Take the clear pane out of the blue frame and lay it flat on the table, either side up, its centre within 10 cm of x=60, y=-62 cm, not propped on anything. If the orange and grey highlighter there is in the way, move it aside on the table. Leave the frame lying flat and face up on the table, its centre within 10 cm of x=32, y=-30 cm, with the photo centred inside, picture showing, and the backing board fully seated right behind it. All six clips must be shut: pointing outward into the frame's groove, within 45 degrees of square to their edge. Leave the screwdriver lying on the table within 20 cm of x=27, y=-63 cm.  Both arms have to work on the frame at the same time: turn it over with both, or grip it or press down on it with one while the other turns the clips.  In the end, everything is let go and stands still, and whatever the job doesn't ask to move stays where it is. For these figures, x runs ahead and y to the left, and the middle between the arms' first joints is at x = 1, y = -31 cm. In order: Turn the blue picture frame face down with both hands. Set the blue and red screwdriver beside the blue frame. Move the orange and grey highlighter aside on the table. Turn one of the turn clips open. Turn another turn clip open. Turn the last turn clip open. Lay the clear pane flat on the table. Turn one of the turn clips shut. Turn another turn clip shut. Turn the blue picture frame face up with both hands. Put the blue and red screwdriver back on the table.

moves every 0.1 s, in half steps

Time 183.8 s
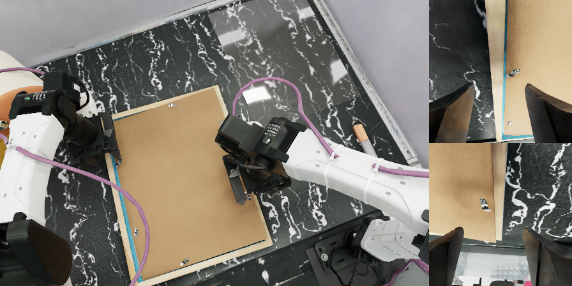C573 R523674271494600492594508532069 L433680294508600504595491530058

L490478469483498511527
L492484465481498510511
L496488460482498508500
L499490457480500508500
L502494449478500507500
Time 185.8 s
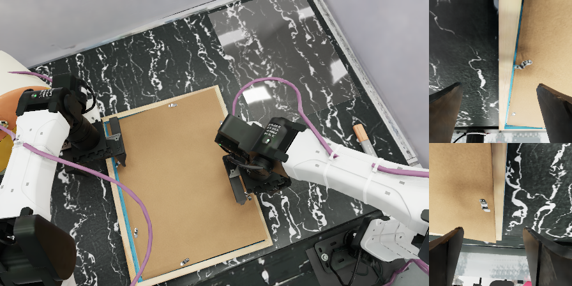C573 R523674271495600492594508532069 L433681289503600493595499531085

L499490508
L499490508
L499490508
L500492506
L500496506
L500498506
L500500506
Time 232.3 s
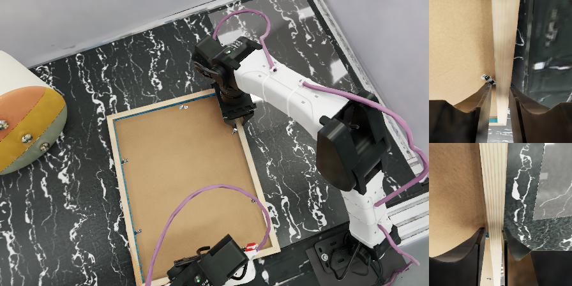C573 R514680319507600507596492527017 L486684228502600501527500404017

R498498499500498500491 L502498490494500498490
R494500498500498500495 L501498496
R494500498500498500495 L501498496
R494500498500498500495
R494500498500498500504 L501498496498500499505
R494498498
R494500498
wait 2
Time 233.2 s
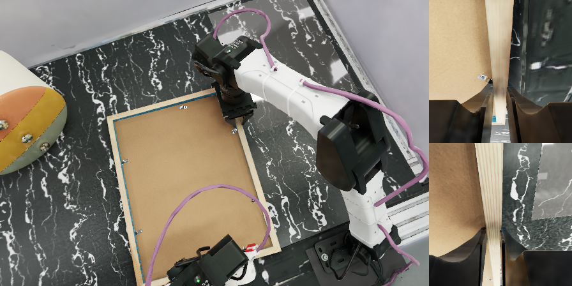C573 R514680319507600507596492527015 L486684227503600500527499404014

hold
R503496497498500499514
R507492494497500497507
R508484490497500497505
R509478486494500498500
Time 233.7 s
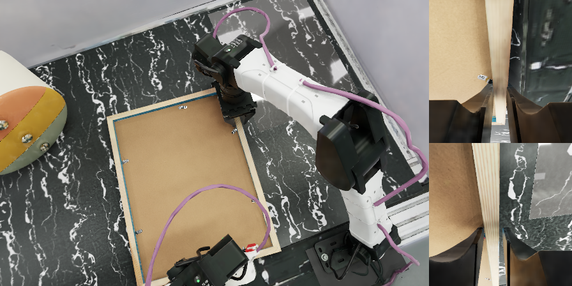C573 R515680319508599507596490528023 L486684227503600500527499404014

R507470488
R504462491
R498458493497502503500
R498462495499502504500
R498472493497502503505
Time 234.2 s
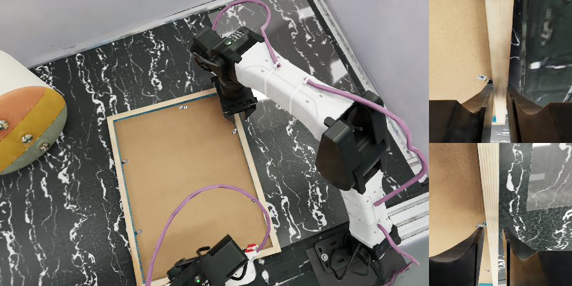C573 R514674320508599508595490528023 L486684227503600500526499404014

R499478491497502503505
R498482493499502504529
R499486491497502503526
R499488491497502503539
R499488491497502503522
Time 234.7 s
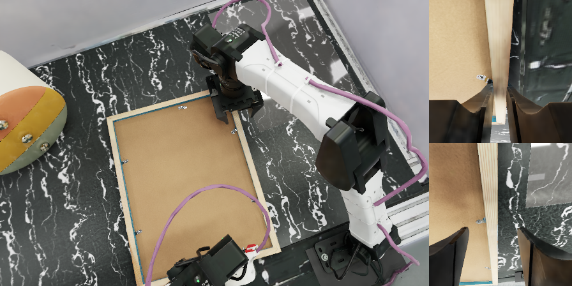C573 R514673320508599508596490528057 L486684227503600500526499404014

R498490493497502503515
R499490491
R498490493
R498492493
R498492493
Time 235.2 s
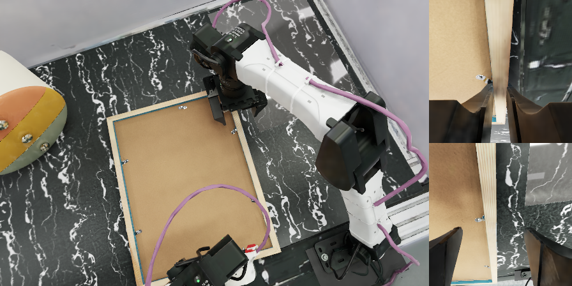C573 R515672319508599507595490528072 L486684227503600499526499404014

R496494494
R495494496
R495494496
R496494499
R498494499
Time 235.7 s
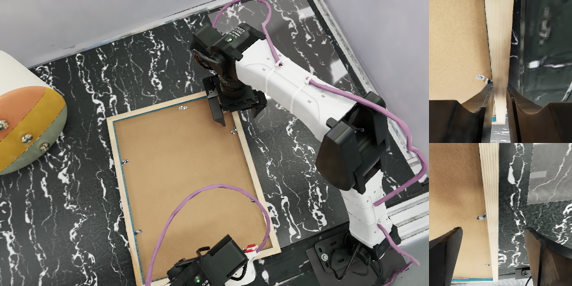C573 R514672319507600506596491528072 L486684227503600499526498404014

R499494502
R499494502
R499494502
R500494500
R500494500
R499494502
R500496500
R499496502
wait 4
R503498497
R507494494499498497500
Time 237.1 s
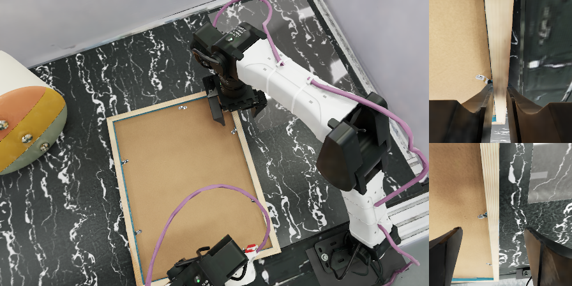C573 R514671319506600506596492528072 L486684227503600499526498404014

R497490501502494501500
R493488508503490503500
R478488519508478512500
R467490526511468517500
R457494523513458522500
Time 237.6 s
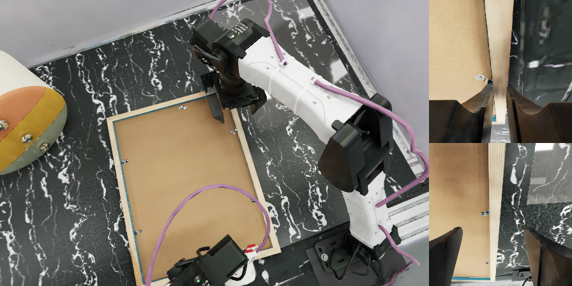C573 R513669320504600508595494532072 L486684227503600499526498404014

R450496524515452527500
R440496523517448530500
R438502517517444530500
R432510517515442529500
R430516515515442527500
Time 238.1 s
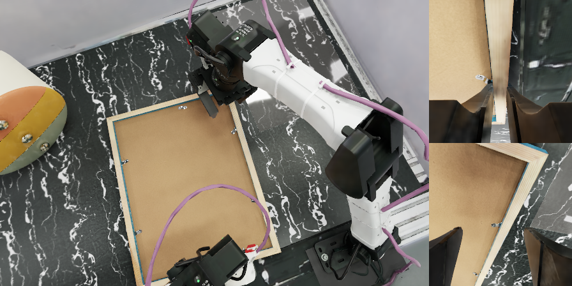C573 R504666324484597516582505557072 L486684227503600499526498404014

R430516516515442527500
R430514516517440530500
R430510516517440530500
R430508516519440530500
R429506514518440532500
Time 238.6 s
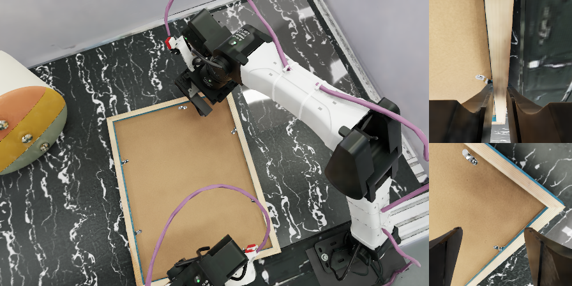C573 R496666326467593516564510577072 L486684227503600499526498404014

R429510514518440532500
R430510510516440532500
R429512512516440532500
R432518511515442529500
R431524513514442531500
